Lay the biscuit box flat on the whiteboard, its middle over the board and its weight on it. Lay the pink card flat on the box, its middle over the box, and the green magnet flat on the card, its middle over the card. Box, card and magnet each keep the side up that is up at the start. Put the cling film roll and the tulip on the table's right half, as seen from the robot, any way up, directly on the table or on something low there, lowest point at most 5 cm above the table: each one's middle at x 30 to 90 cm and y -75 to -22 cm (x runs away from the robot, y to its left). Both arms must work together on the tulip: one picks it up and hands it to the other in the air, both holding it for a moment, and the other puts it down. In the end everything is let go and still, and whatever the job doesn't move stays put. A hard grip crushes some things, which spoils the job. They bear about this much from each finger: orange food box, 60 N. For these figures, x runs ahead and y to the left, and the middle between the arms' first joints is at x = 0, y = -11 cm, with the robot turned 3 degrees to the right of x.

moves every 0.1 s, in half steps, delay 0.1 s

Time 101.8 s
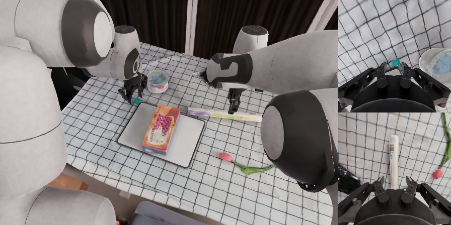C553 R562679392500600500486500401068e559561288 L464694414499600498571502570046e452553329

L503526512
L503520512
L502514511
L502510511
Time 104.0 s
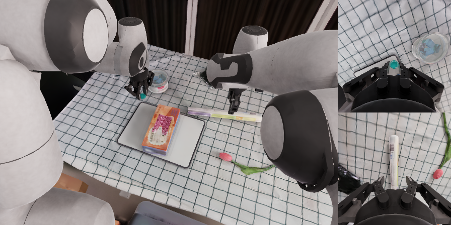C553 R562679392500600500486500401068e559561288 L475679405500600501573499568027e454543316

L552440389497494502490
L553444390498494501490
L553448390
L551452392
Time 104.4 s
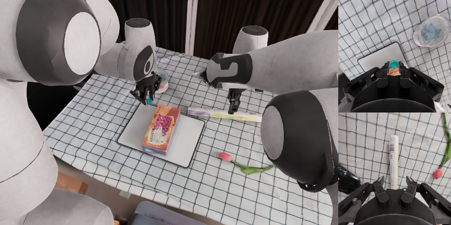C553 R562679392500600500486500401068e559561288 L483674393501600501573499569027e454538306

L536460413498494501490
L531466420498494501490
L526470428499494503490
L524474432499494503490
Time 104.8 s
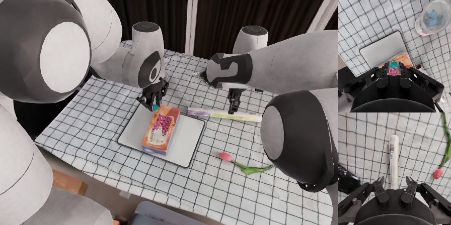C553 R562679392500600500486500401068e559561288 L488672384501600500573499569027e454536299

L522476437
L518482445
L513488452
L510492459
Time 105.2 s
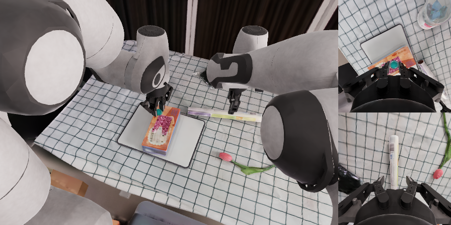C553 R562679392500600500486500401068e559561288 L491671379501600499573500569027e454535296

L510494463
L512496467
L513496468
L513496471
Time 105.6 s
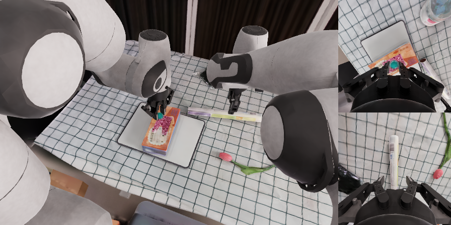C553 R562679392500600500486500401068e559561288 L492673376500600499573500569027e455535296

L510492475
L506490480
L506488482
L504486484
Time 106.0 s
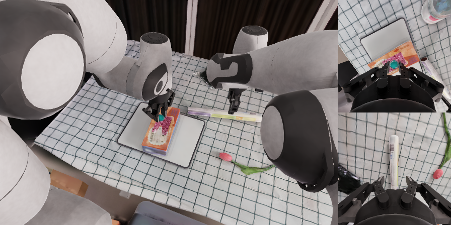C553 R562679392500600500486500401068e559561288 L493674375500600499572500569027e455535295

L504486484
L502486485
L500488488
L496490493
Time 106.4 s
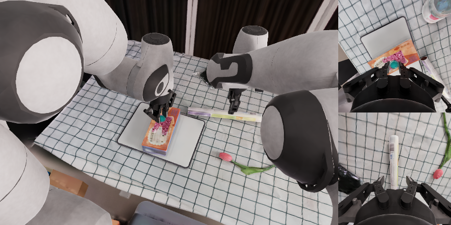C553 R562679392500600500486500401068e559561288 L494673373500600500571500570027e455534294

L495496499
L494500501
L495502503
L496504505
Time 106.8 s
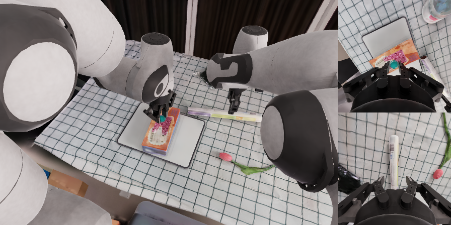C553 R562679392500600500486500401068e559561288 L494672373500600500571499571027e454534292

L496502505
L498502504
L499502503
hold
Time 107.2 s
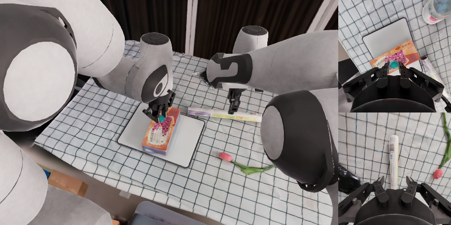C553 R562679392500600500486500401068e559561288 L493672373500600501571500571027e454534292

hold
hold
hold
hold
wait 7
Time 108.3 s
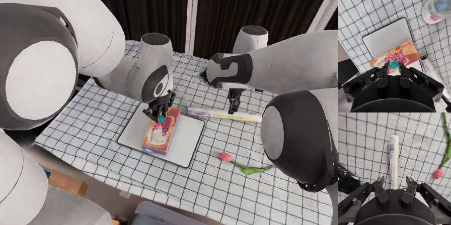C553 R562679392500600500486500401068e559561288 L493672373500600500571500570027e454534293

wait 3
R501522502 L504516502
R499546503 L507530507
R499562503500502500500 L510540508
R499570503 L509544511
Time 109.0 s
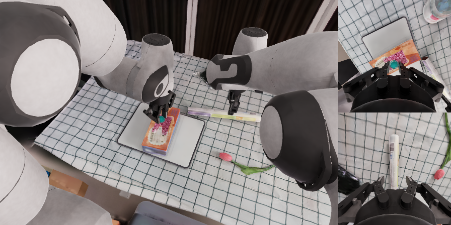C553 R562683392500600500486500401068e559562289 L493674373499600499571501570027e455534295

R499564503 L508542509
R500552504 L507536507
R499538505 L505528509
R499528505 L505522509
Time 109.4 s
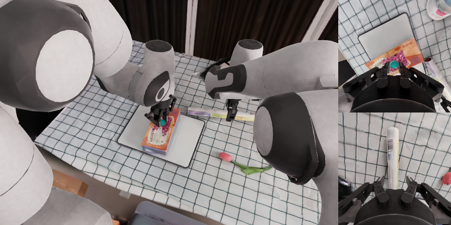C553 R562692392500600499486499401068e559566292 L494680373499600498571502570027e456536300

R499520505 L504514507
R499518505 L502508508
R499510505500502500492 L502504508503500498516
R498506504500502500492 L502500508503500498516
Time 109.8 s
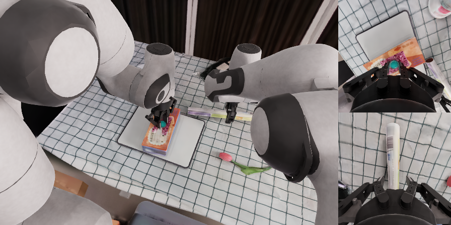C553 R562695392501600499486499401066e559568293 L494681373499600498571502570027e457537301

R498502504501502502479 L501500506503500498523
R499502503501502502485 L501502506503500498516
R498500501500502500472 L500472504503500498507
R498500501500502500481 L499442503
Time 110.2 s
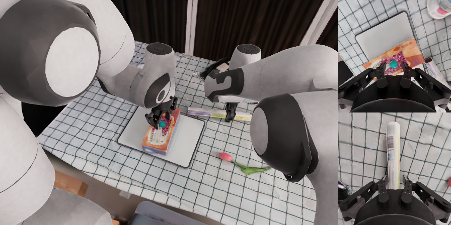C553 R562695392500600500485500401045e559569293 L495681374499600499571501570050e457536301

R498500501500502500485 L498438501
R498502501500502500461 L497416495
R499502498500502500470 L495402489
R499502498500502500470 L496418486
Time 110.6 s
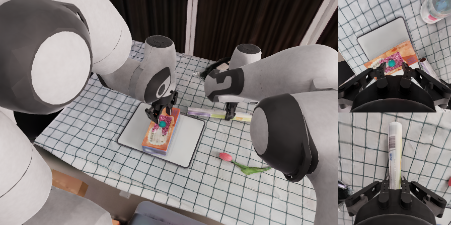C553 R562695393500600500485500401031e559569293 L495673376499600501571500570050e455535296

R499502498500502500470 L497440483
L500466481
R509474495 L501484478
R518446491 L501492478493500497500
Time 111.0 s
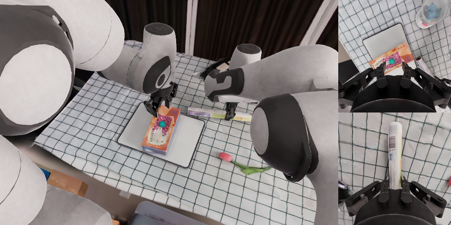C553 R562695393500600500485500401031e559568293 L494666377499600502571499570050e454533291

R520444490 L501494478495500496500
R540434478 L501492483
R557432463 L502492487
R574438448 L501492490
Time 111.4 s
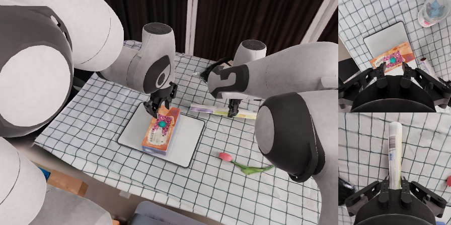C553 R566690394500600502482501402031e561566292 L494666375500600500570500571050e453533290

R585444439496494500490 L500494493
R589452431496494500490 L501498497
R588456430496492500490
R587462431496492500490
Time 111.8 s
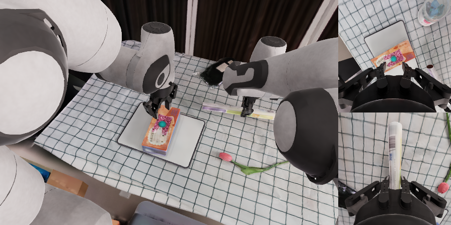C553 R579686389500600501482501402031e566562288 L494665374500600500571500570050e453533289

R585466432497492499490
R584472434497494499490
R577478439499494498490
R558480448500494500490
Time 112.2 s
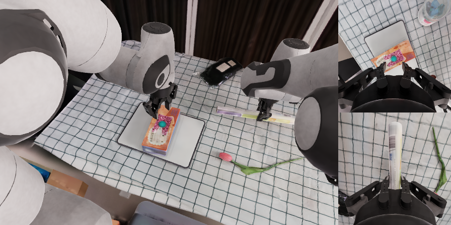C553 R593684382500600500482500402031e571559285 L494665374500600500571500570050e453533288

R546486456500492500490
R537488461500492500490
R530490465500494500490
R528490469502494499490
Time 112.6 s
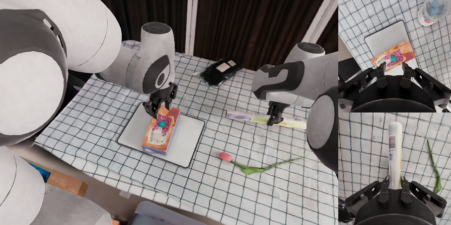C553 R599685378500600499482499402031e573558284 L494665374500600500571500570050e453533288

R524490471502494499490
R519488474502494499490
R514492477502494499490
R509494480503494501490
